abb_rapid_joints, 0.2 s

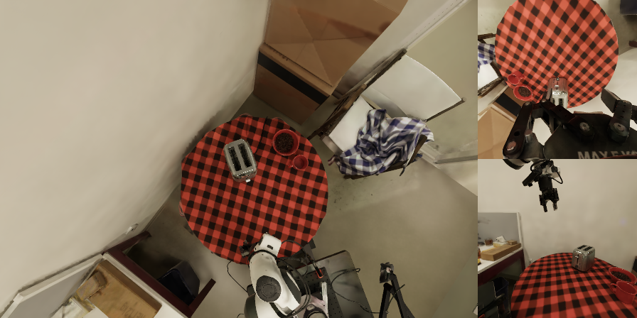R joints 4 -15 12 -126 -4 122 19, 507 133 502, 19 -4 -98, 1 100 -4, 88. Camera 734 124 1544, 10 -3 -99, -34 -94 0
MoveAbsJ [4.0,-14.9,12.2,-126.2,-4.2,122.5,18.8], vmax, fine, tool0;
g_MoveTo 88.0;

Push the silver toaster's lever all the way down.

MoveAbsJ [3.7,0.8,9.5,-117.6,-7.3,130.9,18.5], vmax, fine, tool0;
